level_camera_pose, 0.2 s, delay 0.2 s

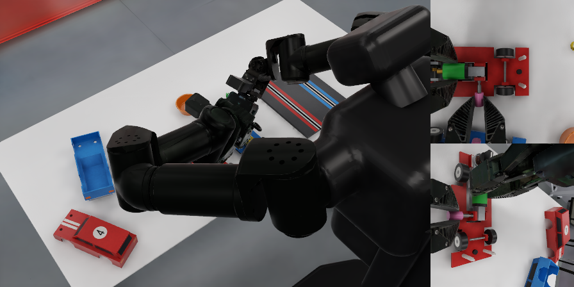R -8 1141 890, -50 63 -59, -78 -4 62, 13. L -7 1136 825, -16 98 14, 63 -1 78, 24. Camera 1170, -1 78 62, 100 1 0
R498785472450563441422496562013 L498784456484598514563499578024

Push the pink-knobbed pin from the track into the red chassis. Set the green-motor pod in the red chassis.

R496785471450563441422496562000 L498784456484598514563499578012
